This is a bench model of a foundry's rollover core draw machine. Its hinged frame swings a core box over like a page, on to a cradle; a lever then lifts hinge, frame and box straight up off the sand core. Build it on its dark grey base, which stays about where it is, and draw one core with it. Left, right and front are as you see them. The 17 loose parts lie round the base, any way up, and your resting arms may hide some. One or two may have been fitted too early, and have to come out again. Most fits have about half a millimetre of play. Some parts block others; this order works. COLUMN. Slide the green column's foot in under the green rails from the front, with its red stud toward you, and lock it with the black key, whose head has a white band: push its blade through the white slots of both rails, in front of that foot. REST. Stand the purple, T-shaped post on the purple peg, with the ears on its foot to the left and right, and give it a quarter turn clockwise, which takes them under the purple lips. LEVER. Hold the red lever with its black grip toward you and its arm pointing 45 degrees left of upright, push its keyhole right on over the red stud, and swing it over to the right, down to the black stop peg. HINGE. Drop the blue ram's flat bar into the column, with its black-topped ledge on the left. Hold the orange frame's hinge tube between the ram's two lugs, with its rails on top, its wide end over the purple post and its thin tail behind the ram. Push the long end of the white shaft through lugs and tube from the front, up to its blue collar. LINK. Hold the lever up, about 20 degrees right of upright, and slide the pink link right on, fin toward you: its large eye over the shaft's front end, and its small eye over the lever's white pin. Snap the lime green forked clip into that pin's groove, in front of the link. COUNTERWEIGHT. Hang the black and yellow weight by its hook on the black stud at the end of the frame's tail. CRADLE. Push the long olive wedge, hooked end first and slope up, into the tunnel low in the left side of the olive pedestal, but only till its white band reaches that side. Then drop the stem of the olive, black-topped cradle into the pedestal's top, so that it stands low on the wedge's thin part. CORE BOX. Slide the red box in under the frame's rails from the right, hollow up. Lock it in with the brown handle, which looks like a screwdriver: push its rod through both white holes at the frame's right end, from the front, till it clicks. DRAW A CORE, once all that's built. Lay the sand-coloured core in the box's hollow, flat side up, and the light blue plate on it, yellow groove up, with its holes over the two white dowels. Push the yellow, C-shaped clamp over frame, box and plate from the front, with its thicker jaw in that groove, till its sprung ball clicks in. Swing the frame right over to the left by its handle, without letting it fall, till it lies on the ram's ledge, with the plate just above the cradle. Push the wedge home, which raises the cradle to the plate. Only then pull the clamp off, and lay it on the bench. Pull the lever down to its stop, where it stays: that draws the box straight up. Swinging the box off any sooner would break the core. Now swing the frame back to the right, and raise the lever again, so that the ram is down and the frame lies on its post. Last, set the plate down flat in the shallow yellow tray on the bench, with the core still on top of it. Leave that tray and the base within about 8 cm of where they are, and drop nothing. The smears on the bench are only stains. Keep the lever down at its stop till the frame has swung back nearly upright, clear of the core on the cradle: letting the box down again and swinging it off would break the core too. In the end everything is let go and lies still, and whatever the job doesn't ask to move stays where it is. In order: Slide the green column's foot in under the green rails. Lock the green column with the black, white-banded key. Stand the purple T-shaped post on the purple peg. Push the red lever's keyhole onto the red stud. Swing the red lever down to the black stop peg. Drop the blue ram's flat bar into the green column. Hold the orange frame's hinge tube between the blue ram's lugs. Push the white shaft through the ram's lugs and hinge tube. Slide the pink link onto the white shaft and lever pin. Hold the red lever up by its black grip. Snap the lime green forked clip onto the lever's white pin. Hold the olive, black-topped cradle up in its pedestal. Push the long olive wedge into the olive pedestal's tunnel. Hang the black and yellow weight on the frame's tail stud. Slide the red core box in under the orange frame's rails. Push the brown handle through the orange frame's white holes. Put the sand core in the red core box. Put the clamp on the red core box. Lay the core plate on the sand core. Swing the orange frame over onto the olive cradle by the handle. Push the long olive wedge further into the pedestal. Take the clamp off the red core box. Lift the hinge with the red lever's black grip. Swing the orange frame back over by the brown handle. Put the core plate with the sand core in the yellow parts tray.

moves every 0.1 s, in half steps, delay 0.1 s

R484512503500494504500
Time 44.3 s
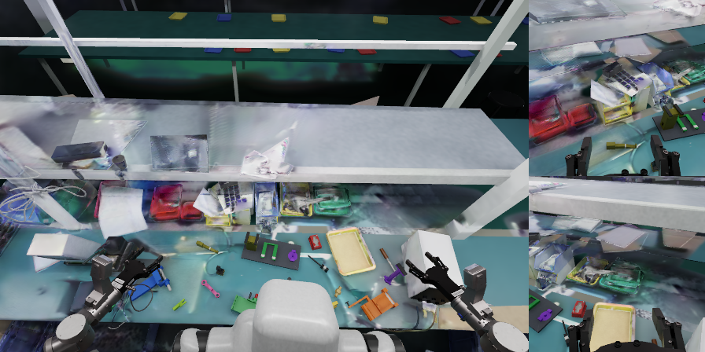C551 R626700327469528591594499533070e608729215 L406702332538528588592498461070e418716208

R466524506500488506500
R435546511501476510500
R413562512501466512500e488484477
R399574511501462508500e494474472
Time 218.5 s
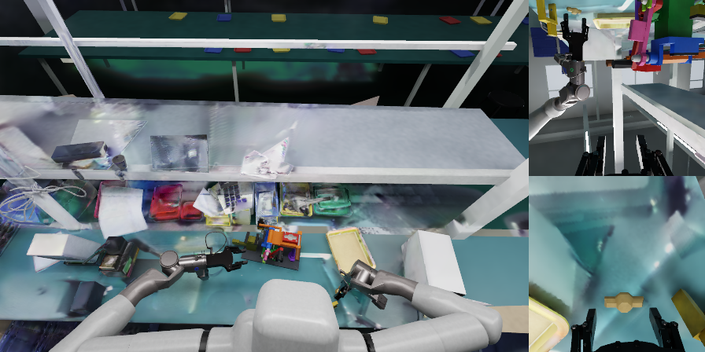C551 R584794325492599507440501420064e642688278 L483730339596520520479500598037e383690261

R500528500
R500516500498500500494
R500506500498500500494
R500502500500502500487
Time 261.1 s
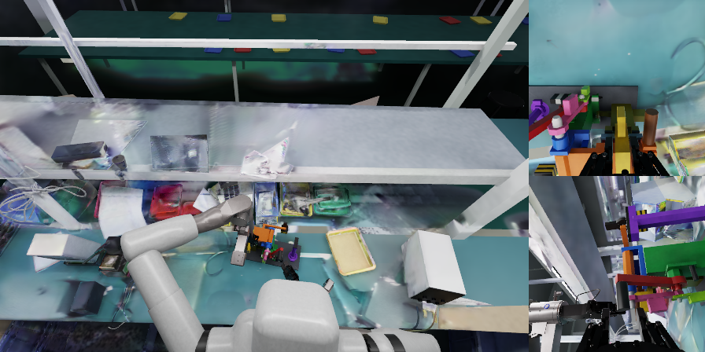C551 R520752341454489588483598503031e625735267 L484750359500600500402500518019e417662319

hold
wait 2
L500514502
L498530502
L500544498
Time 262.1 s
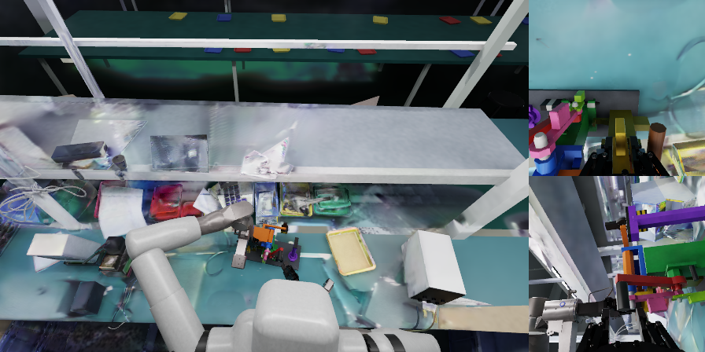C551 R520752341454489588483598503031e625735267 L483761361500600501401500517019e418664321

L502510496498500500480
L502502498500500500489
L502502498500500500489
L502500498500502500489
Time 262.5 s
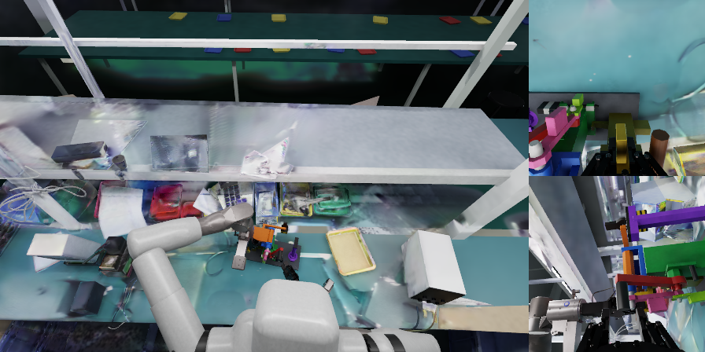C551 R520752341454489588483598503031e625735267 L483762360500600500401500517012e419665321

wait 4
L500502494
L499502490500498500490
L499504486
L499504482496500500490
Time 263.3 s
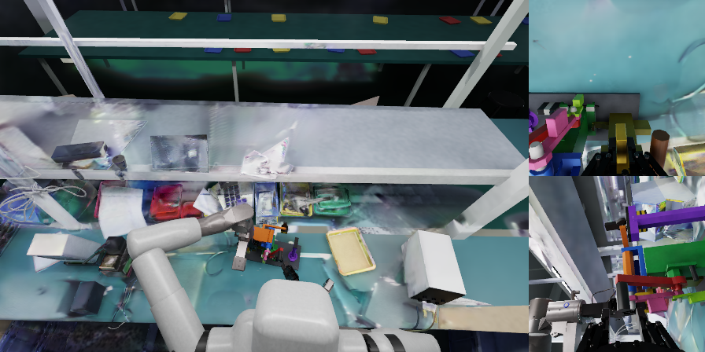C551 R520752341454489588483598503031e625735267 L483762359500600501401500517011e418664321

L494502468e493486490
L491500457498500500490e485482481
L488500447
L486498443
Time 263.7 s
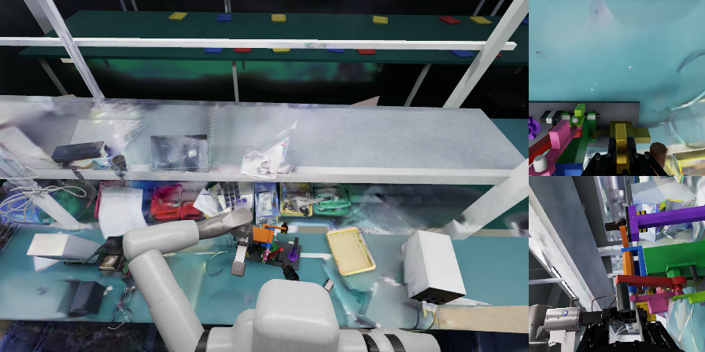C551 R520752341454489588483598503031e625735267 L482762352500600500401500517012e416662318

L488498449
L491498459
L492478468
L490458475
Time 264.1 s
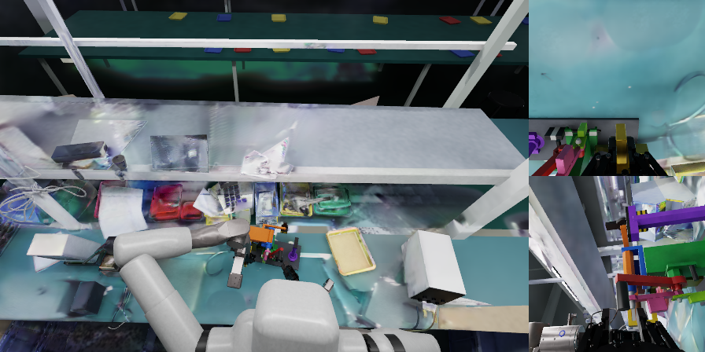C551 R520752341454489588483598503031e625735267 L480761342500600499401500517012e410661313

L478424471504498498490
L465400460504498496490
L428428479504496494490
L396468501506494494490e415538396
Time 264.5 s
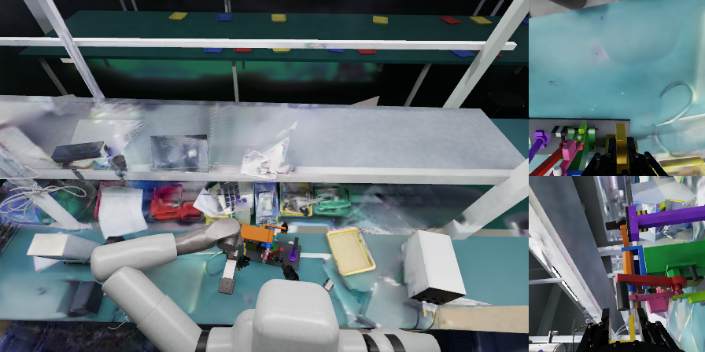C551 R520752341454489588483598503031e625735267 L472746336502600500401502516012e402659302

L393534523502488494490
L411578540500488496490
L431608543496486498490
L445618546496486500490
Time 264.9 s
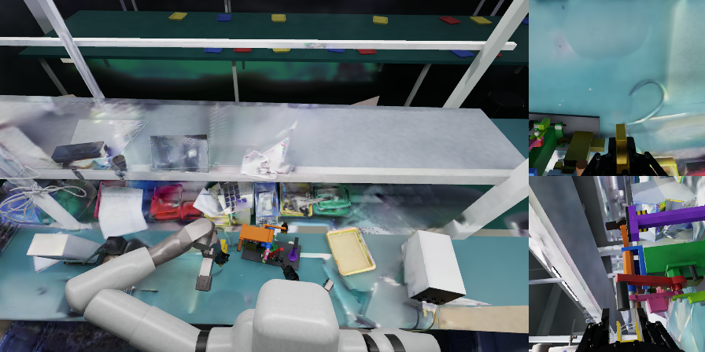C551 R520752341454489588483598503031e625735267 L453758344503600503401503510012e392669293

L461620545494488502490e509558543
L471618544492488505490e518560557
L488592535494492502490
L494566524496494504490
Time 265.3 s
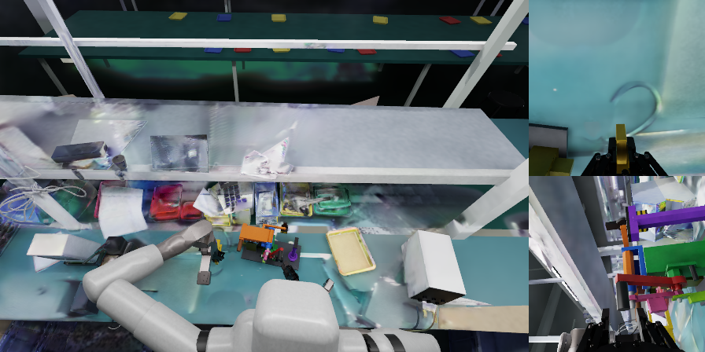C551 R520752341454489588483598503031e625735267 L447780353501600500400501503011e394678300

L497532514
L498510504
hold
hold
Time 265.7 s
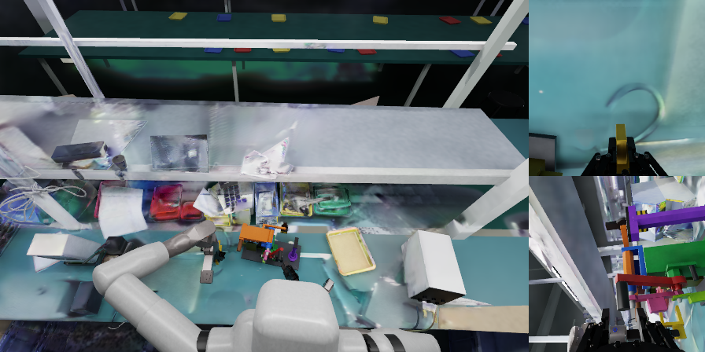C551 R520752341454489588483598503031e625735267 L446784355500600499400500502011e396680304

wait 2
L500512502
L500526502
L500534500
L500536498496500500490
L500530498
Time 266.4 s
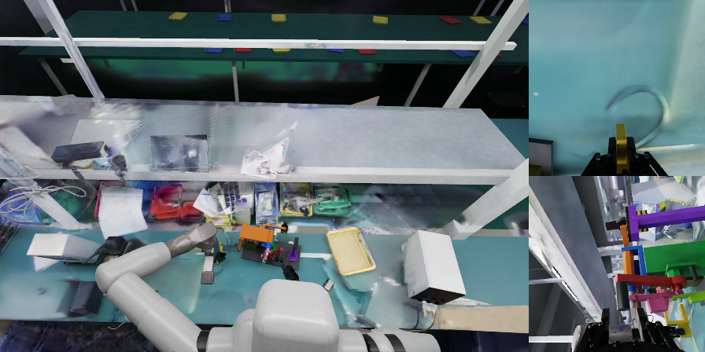C551 R520752341454489588483598503031e625735267 L447789355500600499400500501011e397682306

L498524498e500518504
L498512498e498514498
L500504498
hold
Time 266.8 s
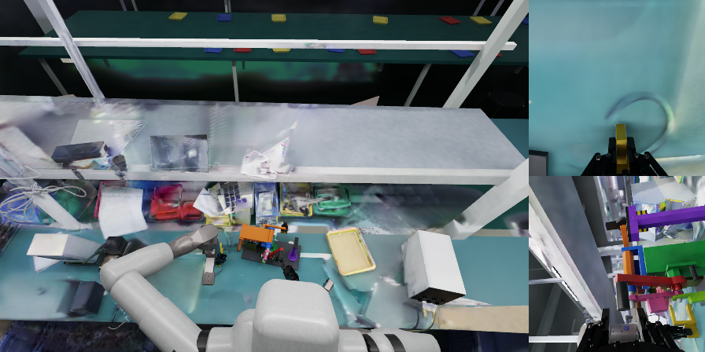C551 R520752341454489588483598503031e625736267 L447792355500600498400500502011e397684307

hold
R489500519 L498500500500500500517
R481500537 L498500500500500500517
R477494546 L498480500500500500514
R477494546e475524510 L498460500
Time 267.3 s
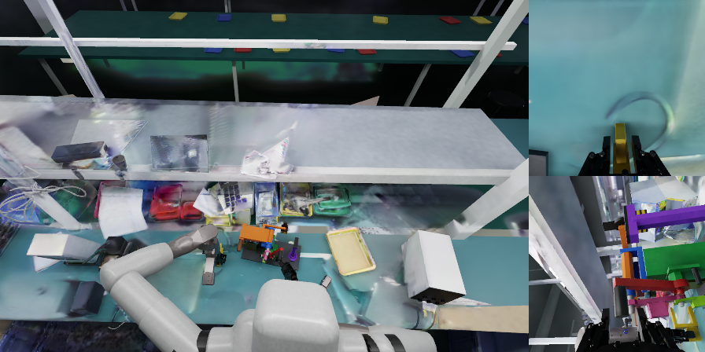C551 R517752346453489588483599503031e623738269 L446791354499600498400500501027e396684306

R486494527502500500469e482518497 L506438504501500486500
R499498510502502500469 L510430505500500472500
R500504500500500500480 L513436507499496456500
R498502500500500500484 L517444507498494444500
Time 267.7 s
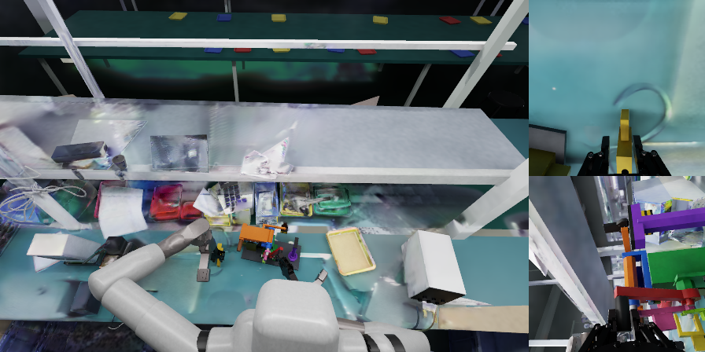C551 R516751350453488588483598504017e620740270 L449779355519598496402519502027e392683298

R500502500500500500484 L510452505498492440500e470534440
R500502500500500500484 L512454503498490440500e476536450
L514458501496486442500
L514458501496486442500
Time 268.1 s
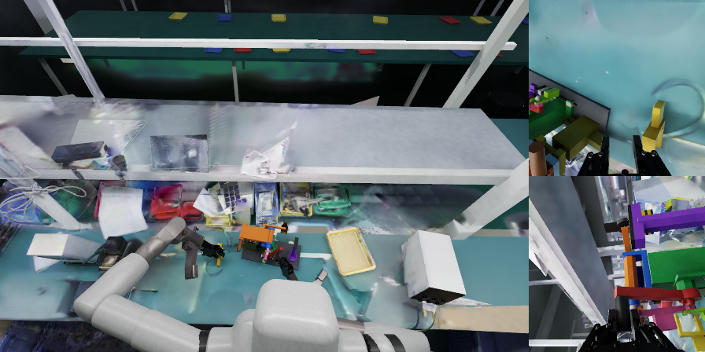C551 R516751350454488588483598504017e620740269 L454768355560580497420560496027e387688289

L514462501496486442500
Re497504488 L514466501496484442500
Re497504488 L516472501496482442500
L516474501498480444500
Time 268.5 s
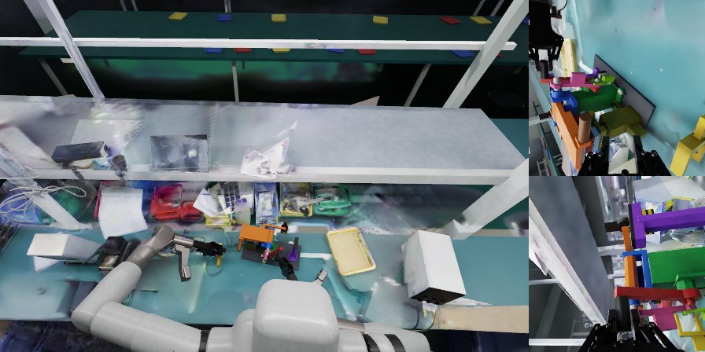C551 R516751350454488588483598504017e620740269 L458759356588547505454588488027e386693285

L516478499498478446500
L516482497498478446500
L518490495500476446500
L522494494500474448500
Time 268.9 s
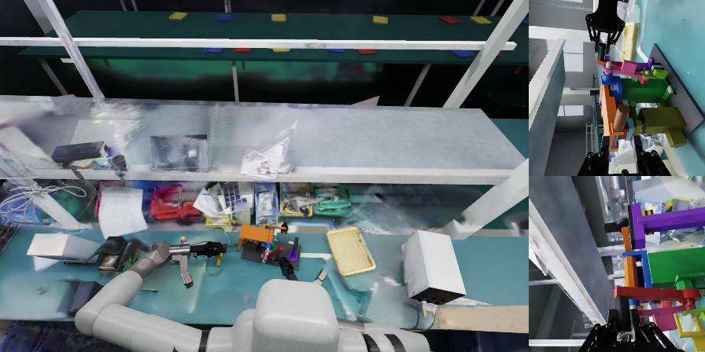C551 R516751350454488588483598504017e620740268 L461752358597508521495599486027e387698285

L522502492501476452500
L522504492503476454500e514560505
L516510493504480466500e514556499
L510510495502486476500
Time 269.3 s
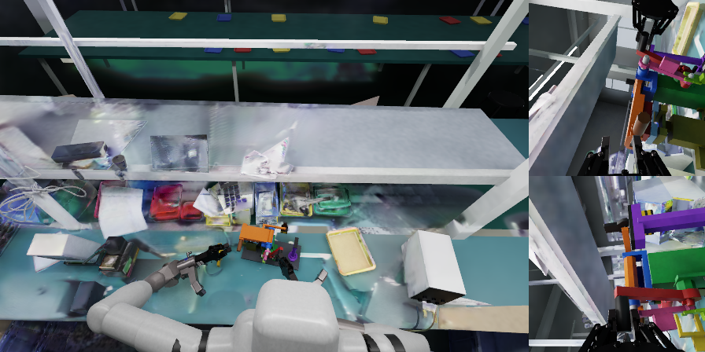C551 R516751350454488588483598504017e620740268 L465751357590477537528595491027e389706286

L504506500501492488500
L504504498
hold
hold
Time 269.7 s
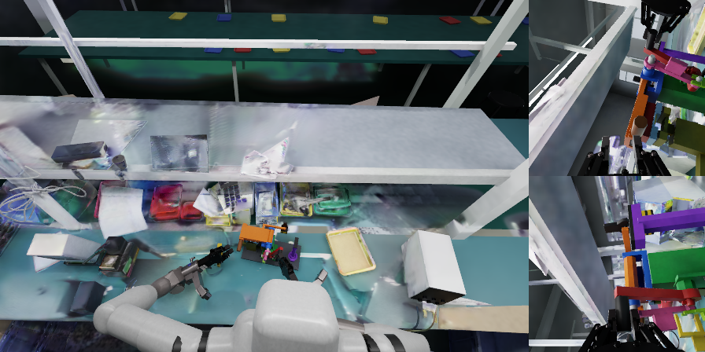C551 R516751350454488588483598504017e620740268 L465752357587472540533594493027e390710287

R516508499
R532518498
R550538495
R560554492
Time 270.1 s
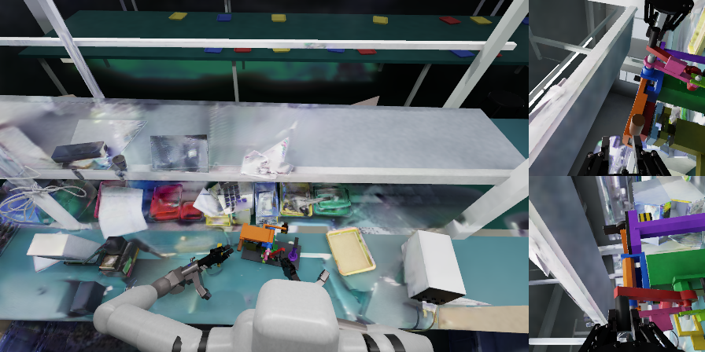C551 R520754349453487587481598505017e622738266 L465752357587472540534594493027e390710287

R556572492497502492490
R548582495495502486490e508494467
R534590498490502471490e506494477
R526602498485504455490
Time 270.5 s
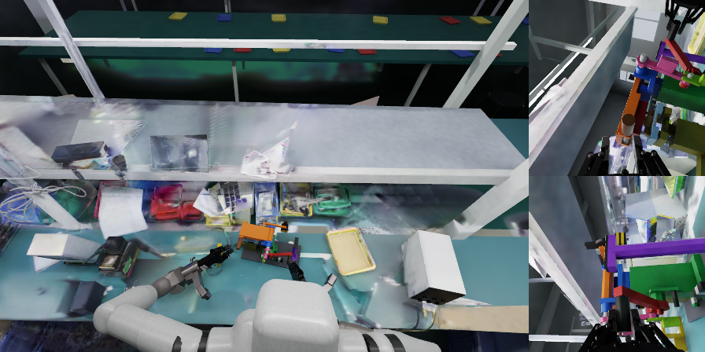C551 R529765348452491588491599505017e625736263 L465752357587472540534594493027e390710287

R506596500484502447490
R490570501488498447490
R482548503491498451490
R480540503491500453490
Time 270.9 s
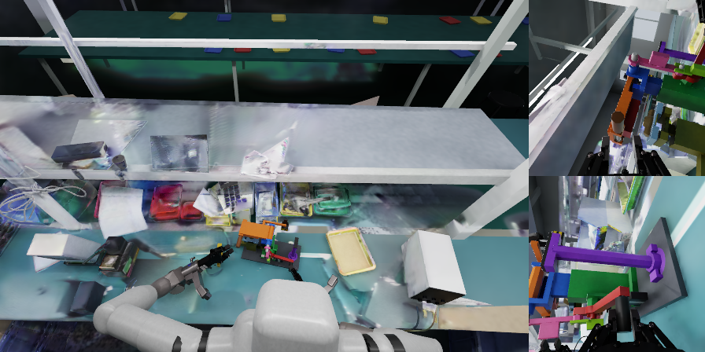C551 R529784348456521587531595493017e625735266 L465752357587472540534594493027e390710287

R482524503494500464490
R486512503496498476490e487512509
R488510503499498488490e488514495
R488510503
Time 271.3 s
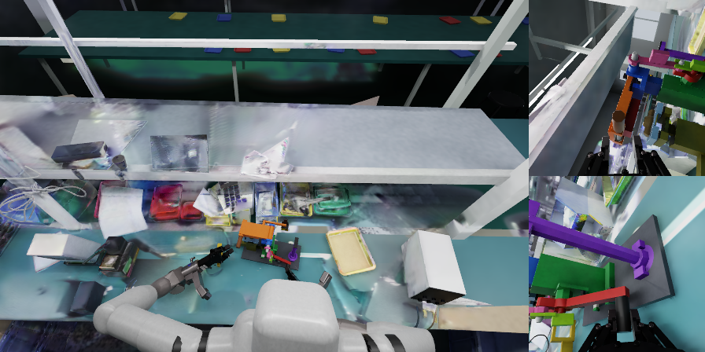C551 R527789348461533586549586489017e623737271 L465752357587472540534594493027e390710287

R492504503
R496500502
R496500502
R496500502
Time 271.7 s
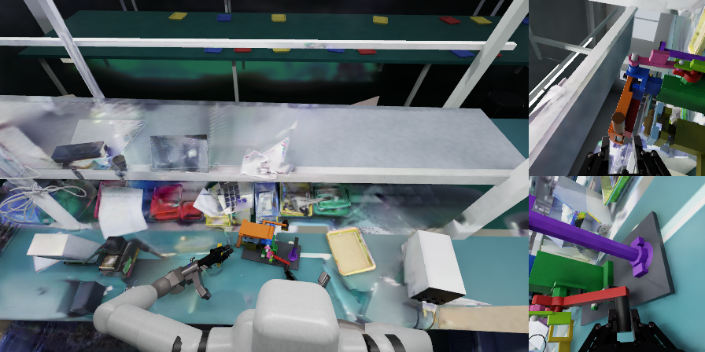C551 R526790348461532586549586490016e622738270 L465752357587472540534594493027e390710287

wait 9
L513494507
L523490514
L535484518
L541482519
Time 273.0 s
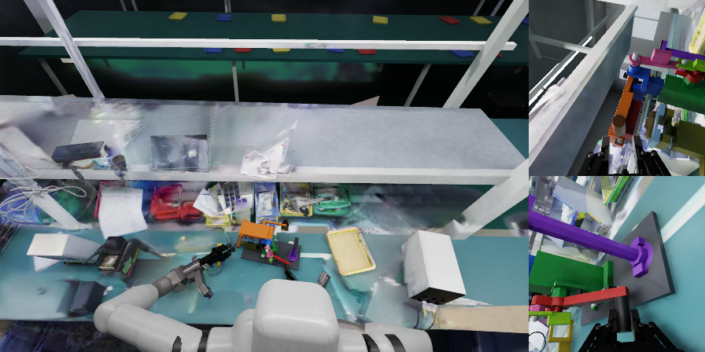C551 R526790348461532586549586490016e622738270 L469751359587472541533594493027e390710287

L539484515e504514500
L533486514e504516496
L519494507498502500472
L508498501498502500472
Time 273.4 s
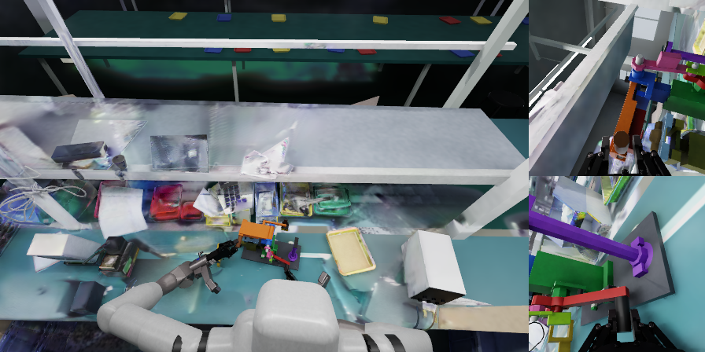C551 R526790348461532586549586490016e622738270 L475748362587472540533594493016e391712287

L502500500500502500484
L502500498500502500484
L502500500500500500484
hold
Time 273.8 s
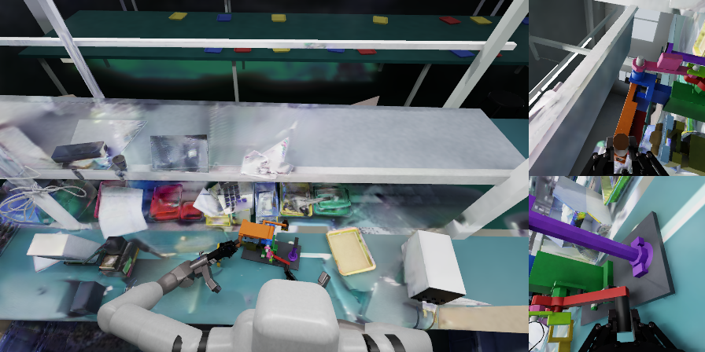C551 R526790348461532586549586490016e622738270 L475748362587472540533594492016e391711287

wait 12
L500478500
L500458502
R496498502 L508432501
R496498502 L516418499
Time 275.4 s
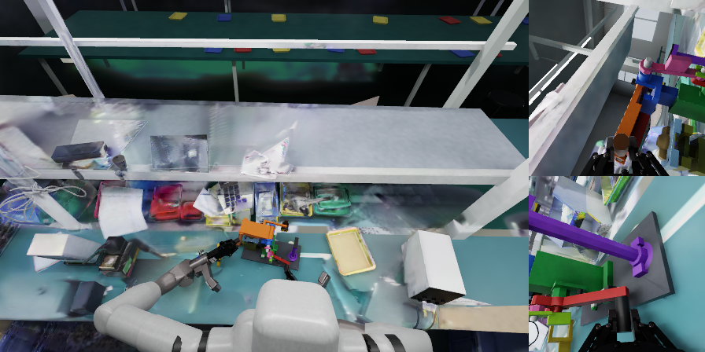C551 R526790348461532586549586490016e622739270 L476742362587473541533594491016e389708285

R496498500 L526412494
R496498500 L535416492
R496498502 L547426489e493488480
R496498502 L555432486e495496484
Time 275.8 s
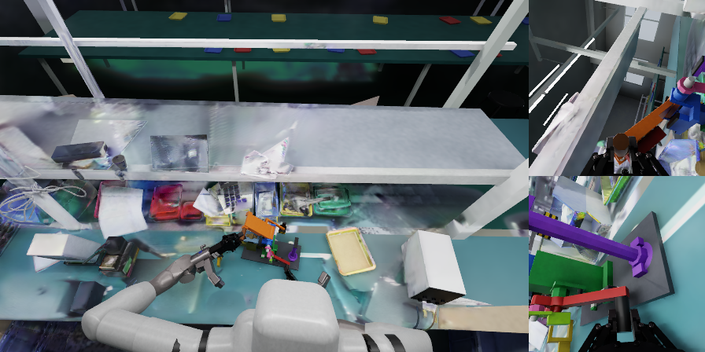C551 R526790348461532586549586490016e622739270 L483726361587473540533594492016e387703281

R496498500 L561446484
R496498500 L567454483
R496498502 L575466483
R496498502 L579476480
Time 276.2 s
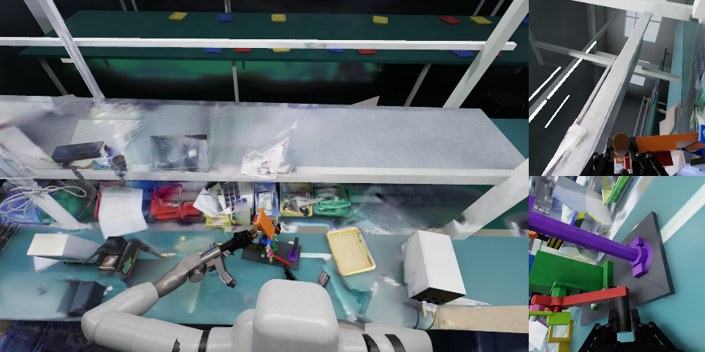C551 R526790348461532586549586490016e622739270 L497717358587472540533594493016e387704282

R496498500 L579490480
R496498500 L579500482
R496498502 L579512482e528558528
R496498502 L577522483e534564526
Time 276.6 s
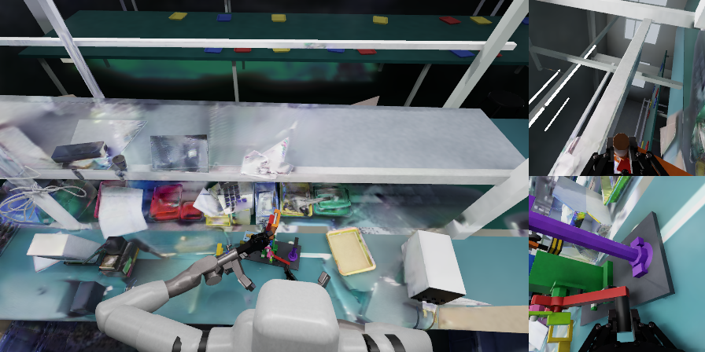C551 R526790348461532586549586490016e622739270 L514716354588473540533594493016e391711288

R496498500 L571536485
R496498500 L567544485
R496498502 L559556488
R496498502 L555564488
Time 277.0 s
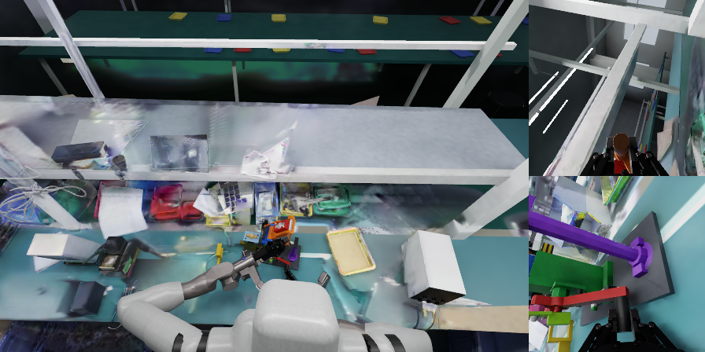C551 R526790348461532586549586490016e622739270 L527724351587472540533594493016e399723293

R496498500 L543572491
R496498500 L536576494e542556497
R496498502 L524580496e537552489
R496498502 L514580501
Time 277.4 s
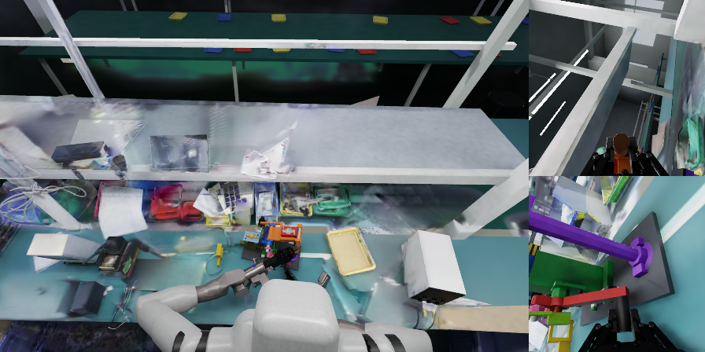C551 R526790348461532586549586490016e622739270 L535739349588472539533594493016e407732294

R496498500 L506564504
R496498500 L500552504
R496498502 L496534502
R496498502 L496528502
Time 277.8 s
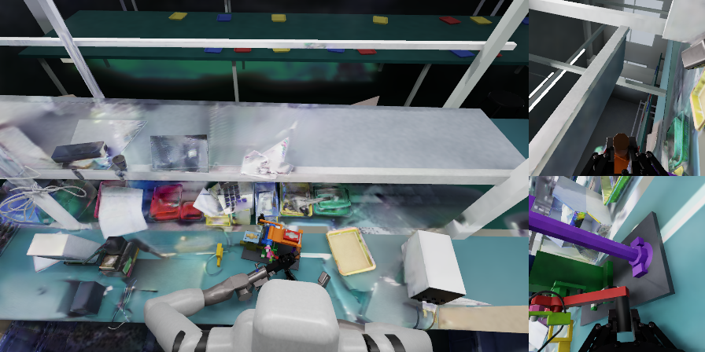C551 R526790348461532586549586490016e622739270 L536749349587472540533594492016e411737294

R496498500 L496514502
R496498500 L496506502
R496498502
R496498502
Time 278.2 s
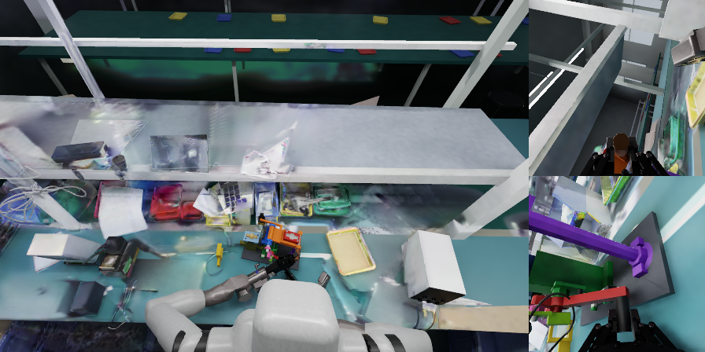C551 R526790348461532586549586490016e622738270 L536751349587472540533594492016e412737293

R496498500
R496498500
R496498502
R496498502
R496498500
R496498500
R496498502
R496498502
hold
R500490500503500510490 L500500502500500500516
R506480498503500520490 L500500502500500500516
R514460497508500534490 L483504491500500500514
R520442497511502545490 L467512482
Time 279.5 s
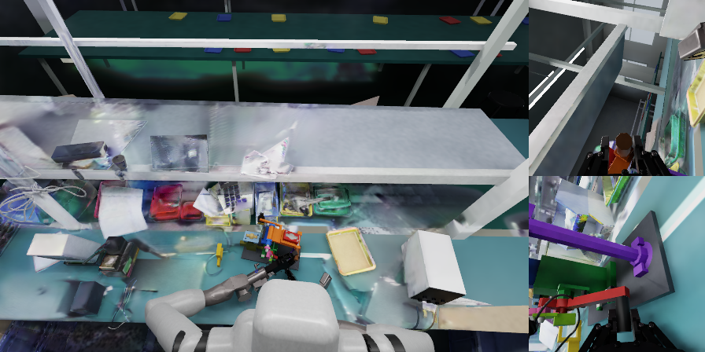C551 R527787348458525587537593491016e623737267 L534750350587472540534594493030e410736292

R516430499514502551490 L441518464
R510424499516500555490 L426518449
R500418502516500553490 L406514440500502500500
R490414505513500549490e488512467 L391508435
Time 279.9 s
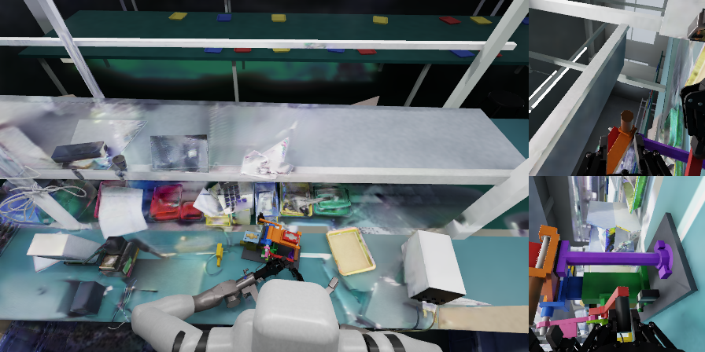C551 R530774347454501589500600499016e625736260 L519752342587470540535594494031e401730286

R474416508510500533490e484516477 L380506448502500500500e441444436
R463416509506500522490 L379506458e452446441
R449422512503498512490 L372506483500498500500
R443440512 L372508499502500502500
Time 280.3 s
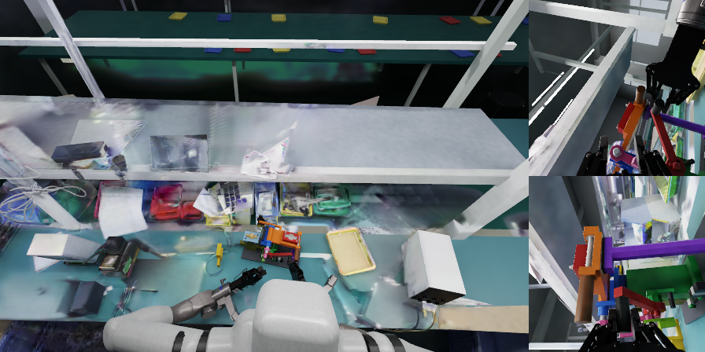C551 R524757349454488588483598504017e622739258 L494752333586468539536593496031e392720276

R453462511 L373508521
R461474509 L374506535
R472486506 L387504548496500504500e491484485
R478490506 L396506555494500506500e497496488
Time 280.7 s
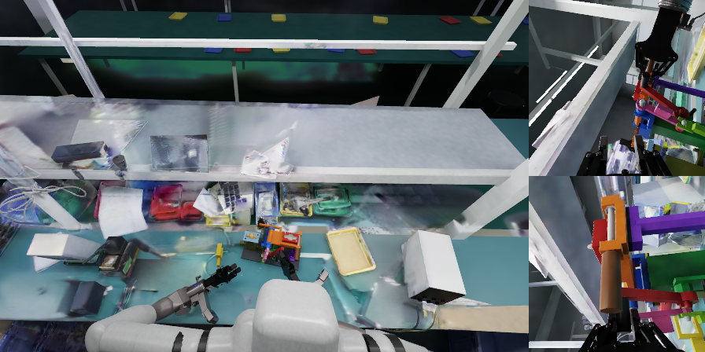C551 R516751350454489588483598504017e618742261 L469752340587469538535593495031e388712274

R488496503 L423504547494498504500
R496498500 L448506536496498504500
L477502518
L494502506
